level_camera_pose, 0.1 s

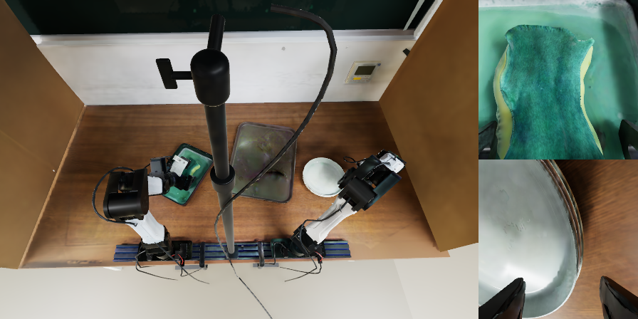R 442 946 419, -32 94 11, 81 34 -49, 49. L -238 982 491, 38 72 58, 86 -4 -51, 85. Camera 1000, 0 87 50, 100 0 0
R610736355468594511581534451049 L440746373538572558586496449085

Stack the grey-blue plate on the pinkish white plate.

R613726355471595514582532452050 L440734374538569561586498449085
